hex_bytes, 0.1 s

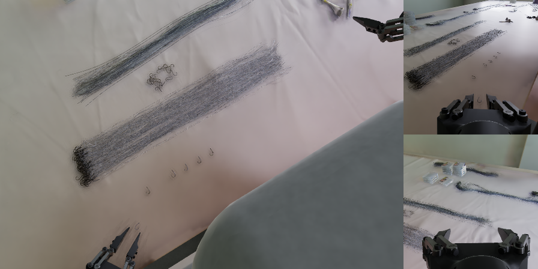R 307 865 401, -65 58 50, 60 -1 80, 89. L -144 1062 -24, 39 48 79, 90 0 -44, 25. Camera 1091, 0 98 17, 100 0 0

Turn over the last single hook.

8008008008008008000007E97FC80C800800800B6B
